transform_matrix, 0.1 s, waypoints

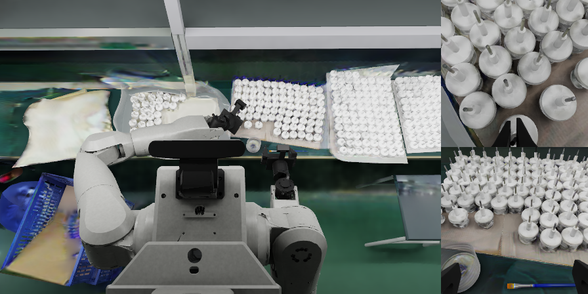R 365 -270 125, 91 -1 -42, -1 -100 0, 89. L 525 -114 64, 48 -43 -76, -67 -75 0, 4. Camera -31 -48 1257, 34 1 -94, -1 -100 -1
right matrix: 0.415 -0.014 0.910 0.365 -0.004 -1.000 -0.014 -0.270 0.910 0.002 -0.415 0.125; gripper: 0.089
left matrix: 0.569 -0.666 0.483 0.525 -0.509 -0.746 -0.429 -0.114 0.646 -0.002 -0.763 0.064; gripper: 0.004

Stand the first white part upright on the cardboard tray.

right matrix: 0.413 -0.010 0.911 0.365 -0.004 -1.000 -0.009 -0.269 0.911 0.000 -0.413 0.124
left matrix: 0.570 -0.668 0.479 0.524 -0.507 -0.745 -0.434 -0.113 0.646 0.005 -0.763 0.064; gripper: 0.036
